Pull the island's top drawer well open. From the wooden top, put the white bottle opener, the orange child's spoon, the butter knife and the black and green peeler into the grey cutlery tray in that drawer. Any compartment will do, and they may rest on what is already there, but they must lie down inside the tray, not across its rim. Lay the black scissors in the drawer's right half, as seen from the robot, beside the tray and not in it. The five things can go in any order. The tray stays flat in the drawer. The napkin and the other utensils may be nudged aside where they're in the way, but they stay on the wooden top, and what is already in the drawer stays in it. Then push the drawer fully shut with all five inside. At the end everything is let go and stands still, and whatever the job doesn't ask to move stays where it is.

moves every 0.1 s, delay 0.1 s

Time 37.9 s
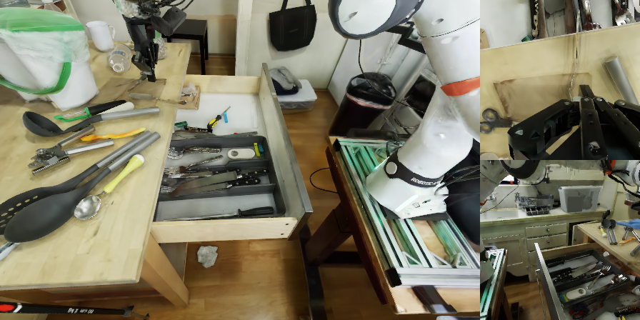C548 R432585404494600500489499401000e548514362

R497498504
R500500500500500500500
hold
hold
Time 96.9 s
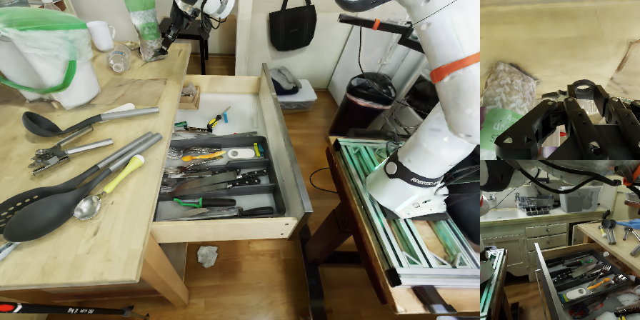C548 R433585462441580503497501400029e563513389

R601500528497509493490
R601501527497509493490
R596514525497510493490
R590526524498511492490
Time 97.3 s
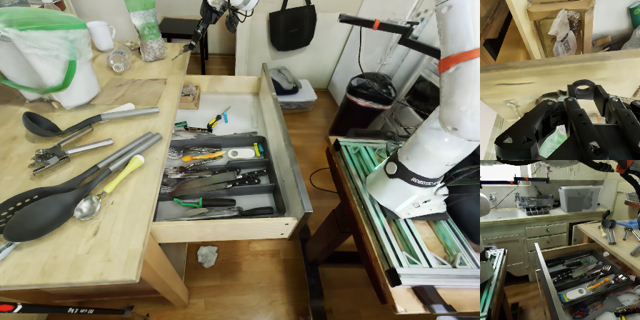C548 R458586475446584506488500401029e573503391

R571549515498512493490
R553567507498512493490
R533582498498511494490
R519590495498511494490
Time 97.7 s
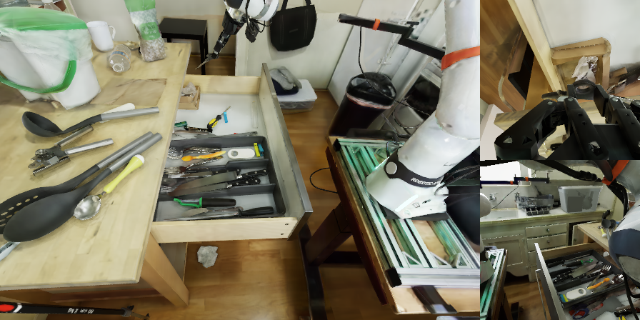C548 R476606480453588511478500402029e576504393

R510589496498510495490
R506585498499509496490
R504574501499507498490
R502565505500505499490
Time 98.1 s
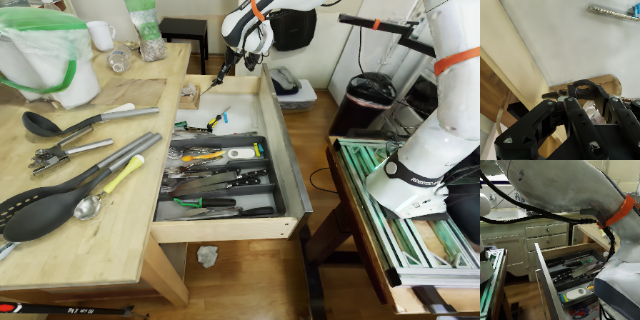C548 R477630478458590512473500404029e571512397

R501550508500504500490
R499538508500504501490
R498527507500503502490
R497520505
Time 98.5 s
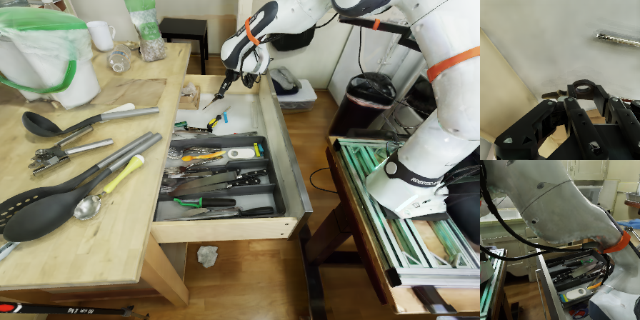C548 R478646479459590513471501404029e568522400

R498511504
R499505504
R500500504499501501514
R500498503499501501514
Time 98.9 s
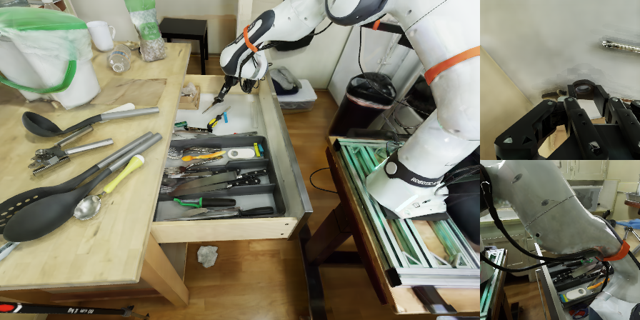C548 R477648479459590514471501404029e567525400

R501498502499501501514
R502499501498501501507
R502500500
R502500500
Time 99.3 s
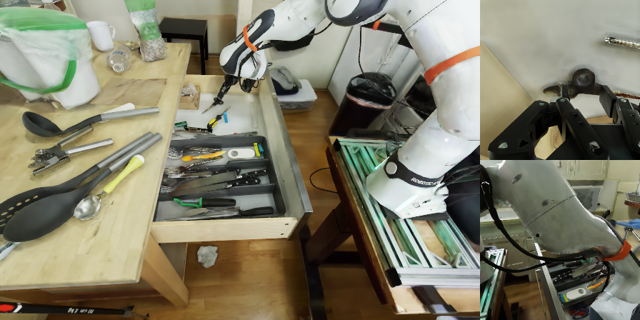C548 R477648480458590514470501405043e567526401

hold
hold
R500500498
R500500498
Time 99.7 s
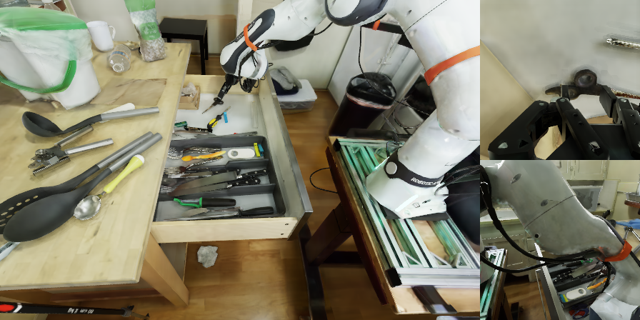C548 R478648480458590514469500405043e568526401

hold
hold
hold
hold
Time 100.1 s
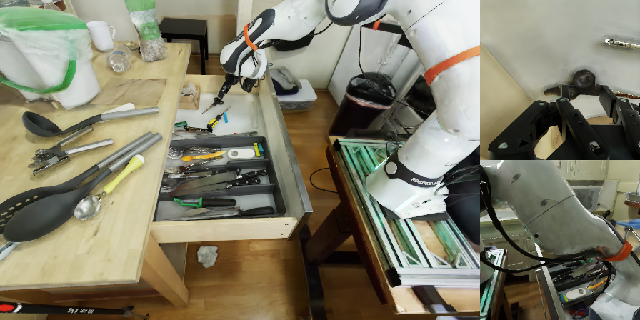C548 R478648480458590513470499405043e568525401

hold
R500493500
R500487500
R501469499
R502453498
R503433497500499498500
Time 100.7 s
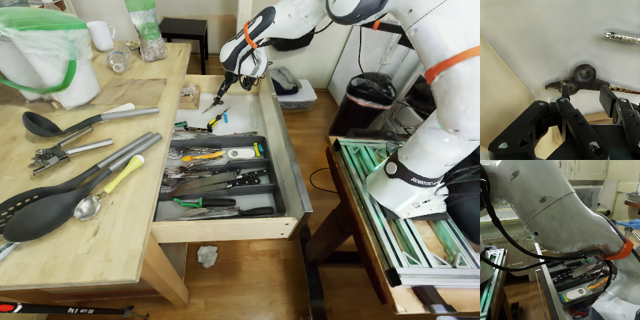C548 R476643481457589513470500404043e568522400

R507420495499498496500
R513411493499498494500
R517406491500497492500
R529413482500497490460
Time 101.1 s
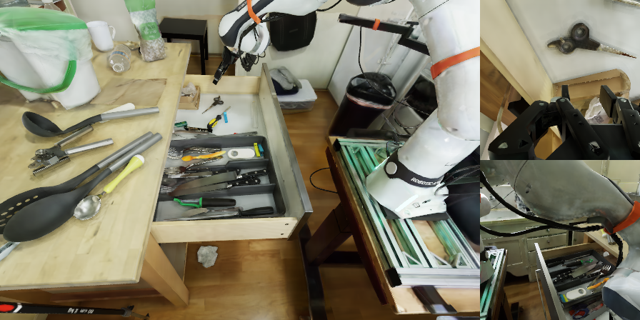C548 R473618482456589510475499403043e572511396

R539421474500496489460
R559443459500496489461
R574462449500497489470
R587481439501497489480
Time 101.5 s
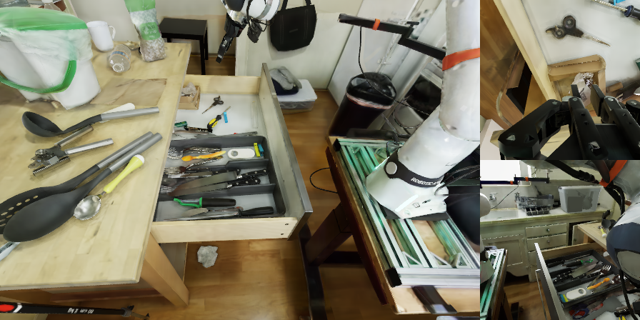C548 R481597475461592507481499402012e579495387

R594492433501496490489
R597496431501495491500
R597495432502496492500
R596494434503496493500
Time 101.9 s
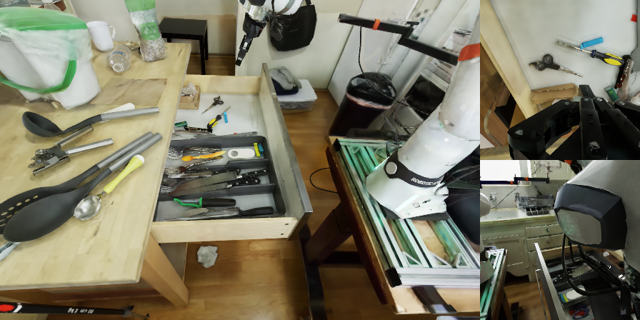C548 R507596455469595501488497401000e592480373

R594493435504496494500
R592492436505496495500
R591492437505496495500
R590495438505496495500
